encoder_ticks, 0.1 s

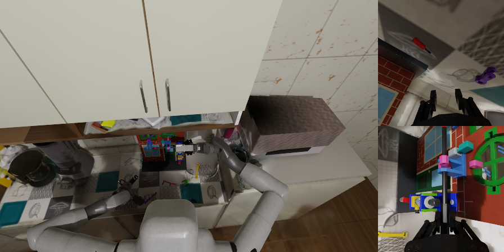R joints 87 41 -87 -91 25 24 37, 559 -25 258, 47 56 -68, 80 5 60, 15. L joints -55 75 89 -120 54 21 -46, 443 292 70, 67 4 -74, -49 78 -40, 34. Camera -78 -32 1231, 63 -2 -77, -1 -100 2
3039,2513,1053,1014,2332,2317,2469,15,1426,2904,3063,682,2657,2283,1523,34

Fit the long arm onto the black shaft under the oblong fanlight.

3039,2513,1053,1014,2332,2317,2469,0,1386,2920,3061,679,2650,2145,1415,35
